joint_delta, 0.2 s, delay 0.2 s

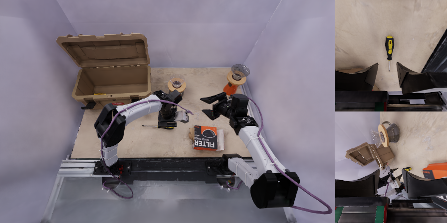R joints 2 56 38 -15 -25 75, 296 -190 190, 74 45 -51, -44 -26 -86, 70. L joints -49 111 88 -60 7 44, 246 29 76, -1 -16 -99, -100 6 0, 57. Camera -110 11 854, 48 -1 -88, 0 -100 1

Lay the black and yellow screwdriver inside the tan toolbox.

R500500500500500500501 L499500497504502499501
